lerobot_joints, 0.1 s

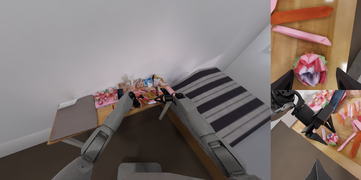R joints -21 -27 19 73 -23 -34 72, 625 -137 171, 10 95 -31, 80 -26 -54, 0. L joints 28 12 -32 -68 -32 48 64, 652 35 38, 14 -33 -94, -88 -48 4, 59. Torso joints -240. Base. Camera 158 59 797, 69 0 -73, 0 -100 1
{"right_j1.pos": -21.0, "right_j2.pos": -27.0, "right_j3.pos": 18.9, "right_j4.pos": 72.6, "right_j5.pos": -23.3, "right_j6.pos": -34.4, "right_j7.pos": 72.3, "right_grip.pos": 0, "left_j1.pos": 28.1, "left_j2.pos": 12.0, "left_j3.pos": -32.4, "left_j4.pos": -68.1, "left_j5.pos": -31.9, "left_j6.pos": 47.7, "left_j7.pos": 63.8, "left_grip.pos": 66, "t1.pos": -240.0, "forward.pos": 0.0, "left.pos": 0.0, "turn_left.pos": 0.0}

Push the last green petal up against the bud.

{"right_j1.pos": -21.0, "right_j2.pos": -27.0, "right_j3.pos": 18.9, "right_j4.pos": 72.6, "right_j5.pos": -23.3, "right_j6.pos": -34.4, "right_j7.pos": 72.3, "right_grip.pos": 0, "left_j1.pos": 27.8, "left_j2.pos": 13.3, "left_j3.pos": -31.8, "left_j4.pos": -71.4, "left_j5.pos": -34.3, "left_j6.pos": 49.1, "left_j7.pos": 67.6, "left_grip.pos": 67, "t1.pos": -240.0, "forward.pos": 0.0, "left.pos": 0.0, "turn_left.pos": 0.0}
